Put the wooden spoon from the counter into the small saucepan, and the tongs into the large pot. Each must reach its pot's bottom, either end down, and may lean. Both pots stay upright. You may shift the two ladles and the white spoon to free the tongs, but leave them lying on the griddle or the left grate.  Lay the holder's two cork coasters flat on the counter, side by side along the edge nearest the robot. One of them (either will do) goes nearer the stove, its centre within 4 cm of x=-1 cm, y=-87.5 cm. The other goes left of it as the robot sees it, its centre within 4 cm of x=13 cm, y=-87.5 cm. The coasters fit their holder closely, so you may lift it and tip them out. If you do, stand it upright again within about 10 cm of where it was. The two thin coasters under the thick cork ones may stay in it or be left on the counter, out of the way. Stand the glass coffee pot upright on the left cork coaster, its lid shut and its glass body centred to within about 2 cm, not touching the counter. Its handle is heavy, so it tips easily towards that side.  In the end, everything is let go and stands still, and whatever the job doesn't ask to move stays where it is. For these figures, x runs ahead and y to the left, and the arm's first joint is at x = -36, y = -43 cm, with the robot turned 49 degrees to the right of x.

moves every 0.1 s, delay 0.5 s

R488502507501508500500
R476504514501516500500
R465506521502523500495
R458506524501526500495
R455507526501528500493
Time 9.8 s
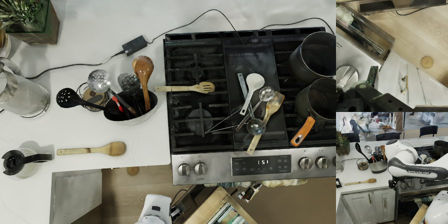C578 R500695204516599495422510438085e578617128

R454506527500528500500
R454506527500529501495
R455505527500529501500
R455505527500529501495
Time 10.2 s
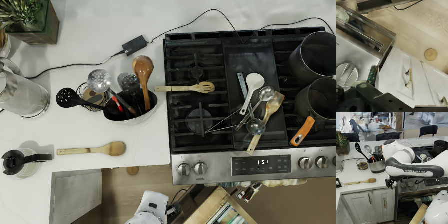C578 R493696208515599496413511452080e573615131

R455505527501529501500
R454505526501529501495
R454506526500528501500
R454506526500528501500
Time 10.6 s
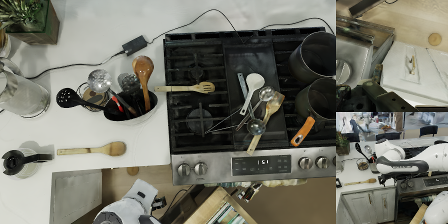C578 R481699215513599495403511478074e561611140

R455506526500529501500
R455506527500529501495
R455505527501529501495
R456505528501528501494
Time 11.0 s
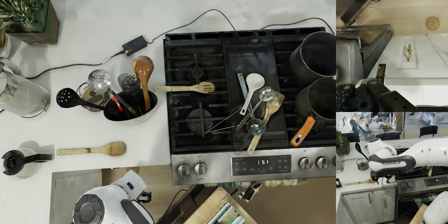C578 R469700222510599495401511505068e552609149

R456506529501528500500
R458506530502528499495
R458507531502528499500
R457507532503528499495
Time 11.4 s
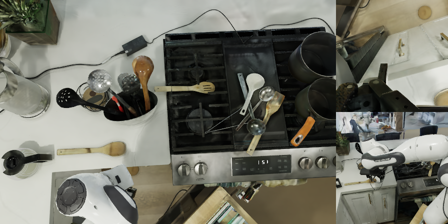C578 R456703228507600493406509533063e543610159

R457507531503528499500
R457507530503528499495
R456507529503527500500
R458508527502527500495
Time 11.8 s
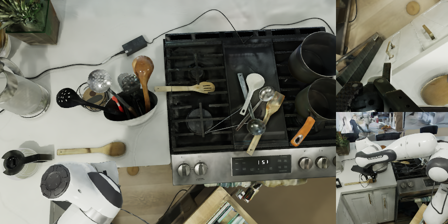C578 R445704234504600493417507555059e536612168

R460508527502528500500
R464510526503528499500
R467510525503528499500
R466516525503525499500
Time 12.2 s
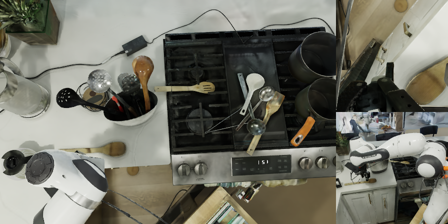C578 R432706242502600495437505578052e528617178

R465521525502522499500
R466524525502519499500
R473527522502515499500
R480527518502512499500
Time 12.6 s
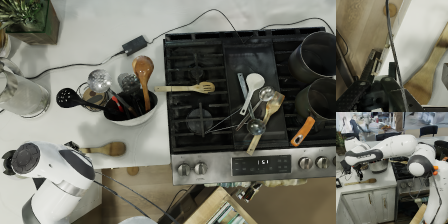C578 R421709248500600497461503592050e520622186

R486523514502510499500
R490518511502508499500
R493514509502507499500
R494511508502506499500
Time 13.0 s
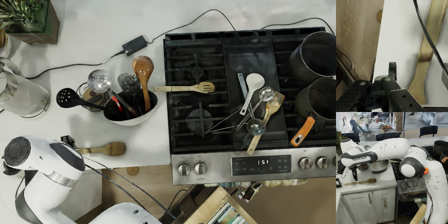C578 R412715253499600498479502598050e513629191

R496509508502505499500
R496509508503504499500
R497509508503504499500
R497510507502504499500
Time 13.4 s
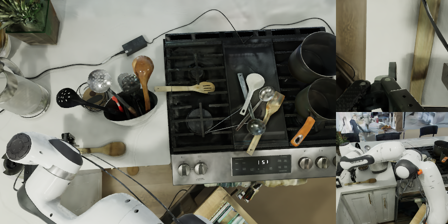C578 R408722256499600498487502599050e509634194

R498507506502504499500
R498505506502503499500
R499502505502502499500
R500501505
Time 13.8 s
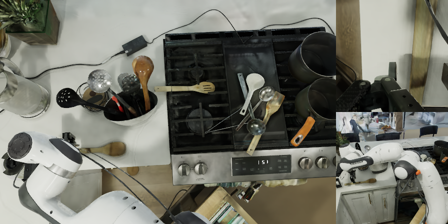C578 R407725256499600498490502600050e508636195

R500500505
R501500505
R500501504
R500501502
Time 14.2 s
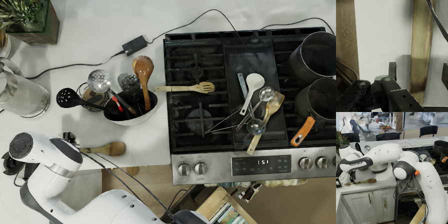C578 R406727257499600498492502600050e507637195

hold
hold
hold
hold
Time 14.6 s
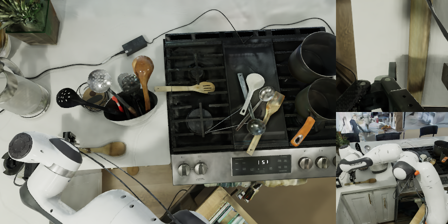C578 R406727258500600500493500600050e507637195

hold
R501503500
R501506500
R501507500
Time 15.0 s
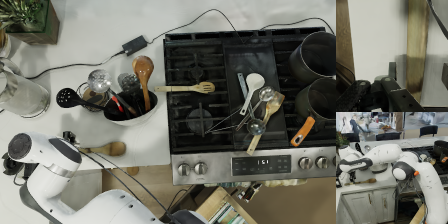C578 R406727258500600500493500600050e506637195

R501509500
R501510500
R501509500
R502510500
R502510500500501500500
R502510499
R502510499
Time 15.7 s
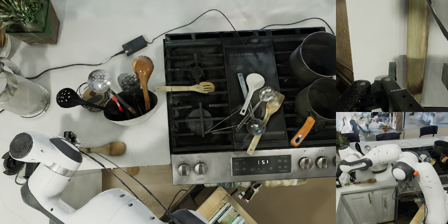C578 R406729258500600500493500600050e506638195

R502510499
R502509498
R503510498
R503510498
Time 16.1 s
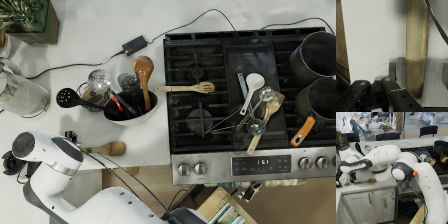C578 R406731259501600499494501600050e505639196

R503509498
R503509498
R503510498e499496494
R503509497e499496494
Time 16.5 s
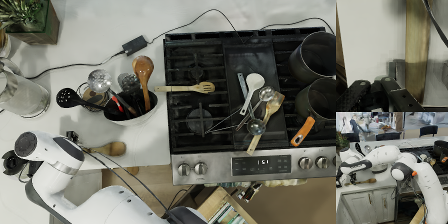C578 R406734259501600499494501600050e505640196

R500500500
R500500500500500500500
hold
hold
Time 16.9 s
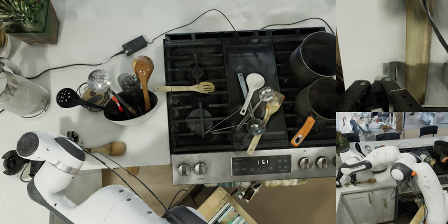C578 R406736259501600500494500600050e504640196

R499499498
R499498498
R499498498498500501460
R499498497498500501460
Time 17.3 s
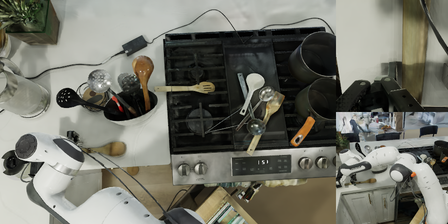C578 R406735260502600502494498600050e503640195

R499499497498500501460
R500500496498500500463
R501501496498500500472
R501501496498500500477
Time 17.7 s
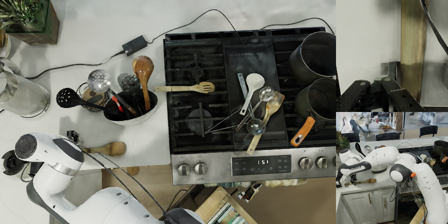C578 R406735260502600502494498600047e503640195

R501501496498500500477
R501501496499499500477
R502501497
R502501497
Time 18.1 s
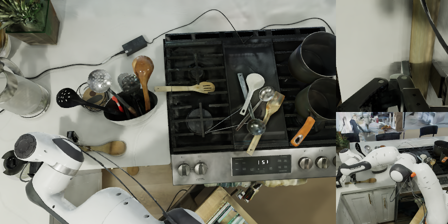C578 R406735261501600502495498600023e503640195

R502501498
R502501498
R502501498
R502501498
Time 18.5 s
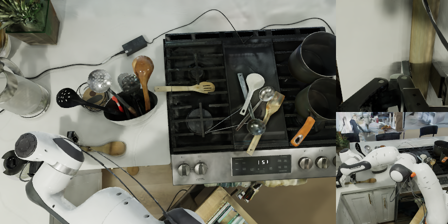C578 R406735260501600502495498600023e503640195

R502501498
R502501498
R502501498
R502501498
